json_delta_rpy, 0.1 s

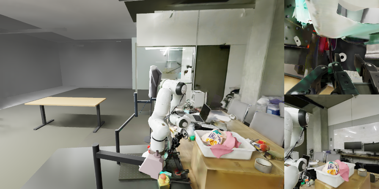R 175 206 130, -41 -16 -90, -18 98 -9, 25. Camera -115 -976 913, -1 98 -20, 100 1 0

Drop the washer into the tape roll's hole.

{"arm": {"position": {"x": -0.8, "y": -0.6, "z": -1.7}, "grip": 0.30}}
